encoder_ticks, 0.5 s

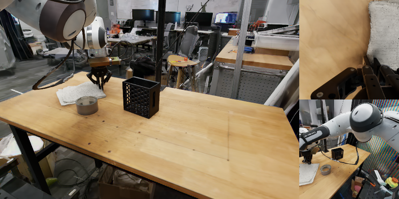R joints -4 64 35 -66 -36 119 -20, 719 238 17, -2 0 -100, -80 61 2, 9. Camera 49 -367 393, 81 38 -45, 44 -90 2
2005,2772,2452,1300,1637,3398,1819,9

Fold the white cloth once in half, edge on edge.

2037,2615,2396,1120,1534,3485,1966,0
